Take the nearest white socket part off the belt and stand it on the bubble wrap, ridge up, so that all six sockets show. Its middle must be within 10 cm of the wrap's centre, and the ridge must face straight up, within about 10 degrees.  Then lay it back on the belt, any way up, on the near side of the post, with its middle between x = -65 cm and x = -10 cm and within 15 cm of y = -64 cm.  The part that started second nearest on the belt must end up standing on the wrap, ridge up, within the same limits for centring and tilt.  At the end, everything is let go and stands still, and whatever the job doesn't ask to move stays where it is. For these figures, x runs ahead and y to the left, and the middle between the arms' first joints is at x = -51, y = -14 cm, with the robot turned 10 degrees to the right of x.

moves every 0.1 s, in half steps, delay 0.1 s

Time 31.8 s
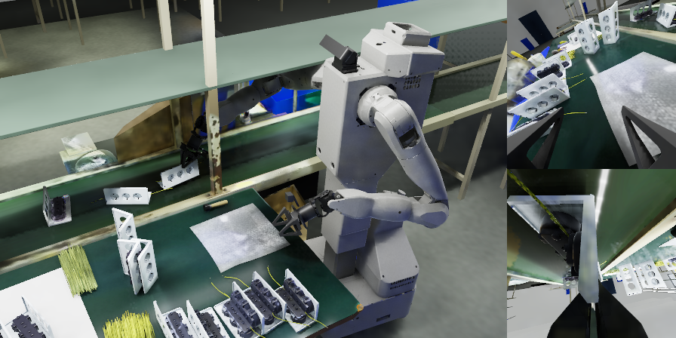C534 R426792687455576453559485420003e529743788 L525785573412537470481532593090e678791607

R477438506497502508497
R489466502
R498482496
R498486496
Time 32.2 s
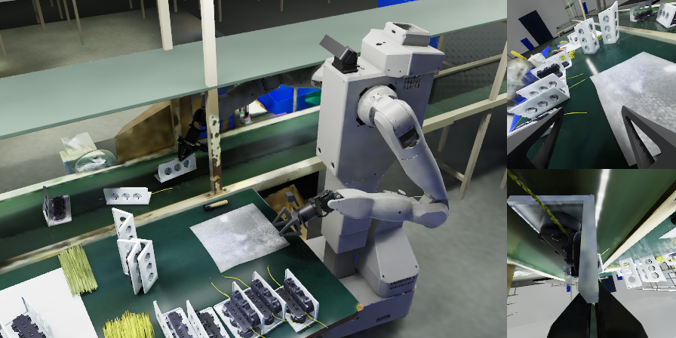C534 R423785688453574453558486420003e528739789 L525785573412537470481532593090e678791607

R497486498
R497486498
R497486498
R497488498
R496490499
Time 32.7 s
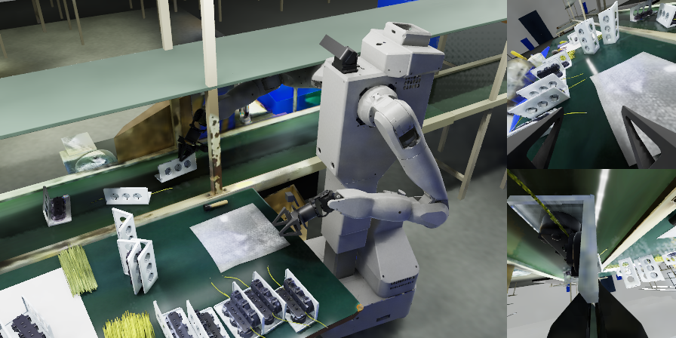C534 R423785688453574452559486420003e528739789 L525785573412537470481532593090e678791607

R494494501
R497496501
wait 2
R496490499483498500497
R494484501467494502497
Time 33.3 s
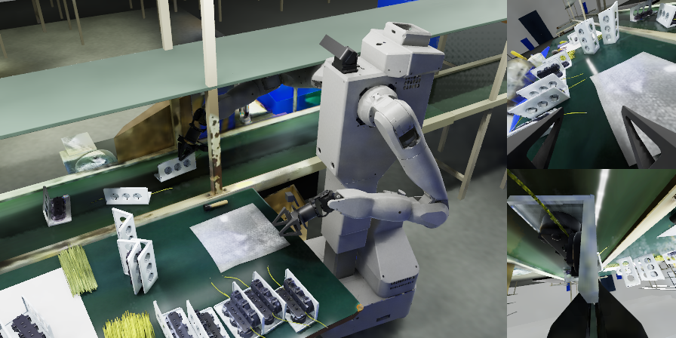C534 R423783687452572450559485421003e528739790 L525785573412537470481532593090e678791607

R494484508453494502497
R494492520448496501497
R501496520441498501497
R508500517438500502497
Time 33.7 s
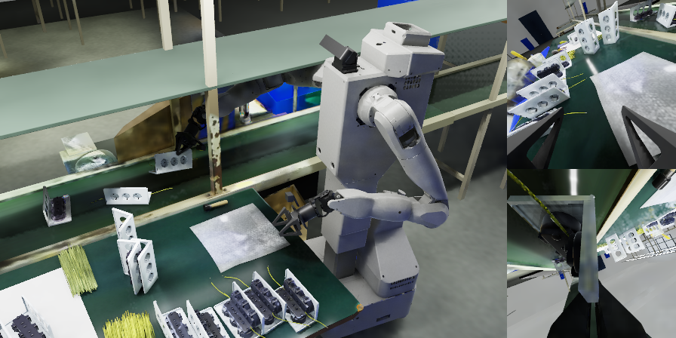C534 R420775687453548426564461434003e532738793 L525785573412537470481532593090e678791607

R515500517437502500497
R519502518437504500497
R527508521437510500497
R534508518435514499497
